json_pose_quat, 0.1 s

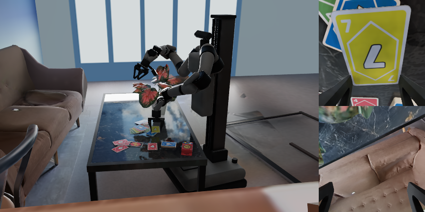R 398 -159 323, 54 -1 -84, 51 80 32, 89. L 360 111 45, 7 10 -99, -95 32 -3, 54. Camera 924 1693 820, -33 -88 -34, -94 35 0
{"right": {"position": [0.398, -0.159, 0.323], "rotation": [0.271, 0.308, 0.908, 0.084], "gripper": 0.089}, "left": {"position": [0.360, 0.111, 0.045], "rotation": [0.058, -0.584, 0.809, 0.020], "gripper": 0.054}}

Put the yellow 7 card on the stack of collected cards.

{"left": {"position": [0.360, 0.115, 0.055], "rotation": [0.055, -0.590, 0.805, 0.025], "gripper": 0.050}}
